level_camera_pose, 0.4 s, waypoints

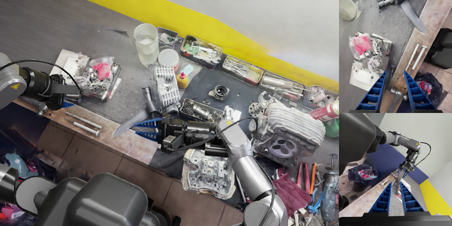R -99 785 174, -99 10 11, 2 -62 78, 22. L -371 878 315, 30 95 12, -1 13 -99, 45. Camera 1004, 0 96 28, 100 0 0
R475696294401510511502438578022 L407719329530595512499513401045

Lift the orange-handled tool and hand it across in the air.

R505701302415540535507444583021 L407719329530595512499513401046
